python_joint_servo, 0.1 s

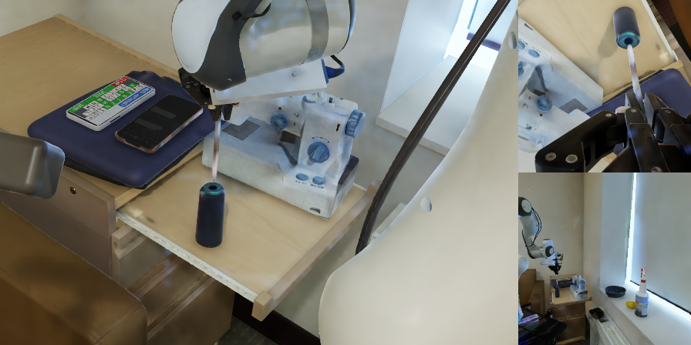R joints 21 -2 -6 -150 -10 168 10, 500 142 213, 33 8 -94, -22 98 0, 9. Camera -292 226 735, 77 -15 -62, -10 -99 11
arm.servo_j([0.374, -0.033, -0.111, -2.613, -0.175, 2.931, 0.178])
arm.gripper.move(0.009)

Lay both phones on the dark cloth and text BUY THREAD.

arm.servo_j([0.370, 0.033, -0.112, -2.613, -0.196, 3.002, 0.199])
arm.gripper.move(0.000)
